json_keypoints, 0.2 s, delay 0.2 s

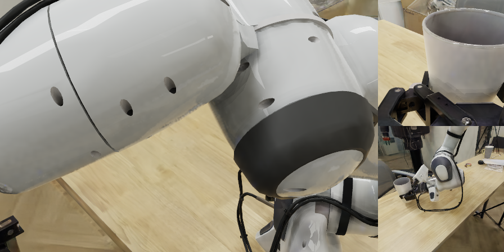R 688 97 86, 73 63 -28, 65 -76 0, 76. Camera -7 -395 815, 51 61 -60, 77 -64 0
{"arm": {"points": [600.4, 22.3, 119.2, 656.4, 133.8, 85.5, 719.1, 61.1, 85.9]}}

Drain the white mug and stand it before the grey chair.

{"arm": {"points": [608.5, 22.4, 90.1, 678.4, 117.0, 53.5, 714.4, 73.7, 53.4]}}
